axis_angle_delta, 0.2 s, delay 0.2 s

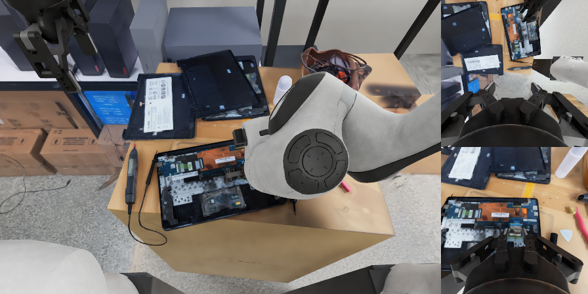R 275 6 47, 46 8 -89, 20 -98 1, 32. L 330 297 304, 0 -1 -100, -100 1 0, 85. Camera -4 84 559, 56 -2 -83, -3 -100 0

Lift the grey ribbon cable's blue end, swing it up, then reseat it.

right position: 0.6 0.1 -0.1; rotation: -0.20 0.98 -0.02 11.7; gripper: 0.0
